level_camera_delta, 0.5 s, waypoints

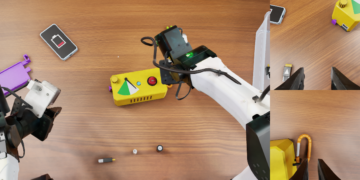R 131 826 328, 3 94 34, 99 -7 9, 11. L -202 754 201, 34 76 55, 85 0 -53, 30. Camera 906, 1 95 31, 100 -1 0

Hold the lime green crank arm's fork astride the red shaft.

R503504528494477497505 L500500500500500500499
